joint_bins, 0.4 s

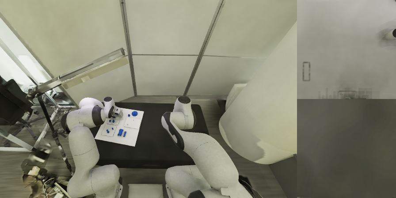R joints 1 -38 1 -159 1 121 45, 332 -240 307, 1 0 -100, 2 -100 0, 78. L joints 15 37 -9 -116 16 153 51, 593 304 32, 2 3 -100, -21 -98 -4, 13. Camera -121 -32 1116, 66 -2 -75, -3 -100 0

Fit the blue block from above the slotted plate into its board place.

128 128 128 128 128 128 128 255 129 123 127 125 127 127 128 79
